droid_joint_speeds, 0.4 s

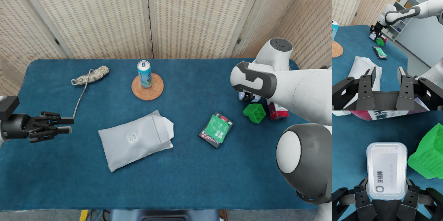R joints -10 38 2 -103 -2 141 45, 649 -348 36, 0 -1 -100, -99 11 -1, 57. L joints 29 6 13 -134 -55 81 68, 395 316 264, 14 -96 -26, -78 -27 56, 40. Camera 199 -2 858, 39 1 -92, 3 -100 0

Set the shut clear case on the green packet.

[0.09, -0.46, 0.01, -0.34, 0.04, -0.14, 0.22, 0.81, 0.00, 0.00, 0.00, 0.00, 0.00, 0.00, 0.00, 0.53]
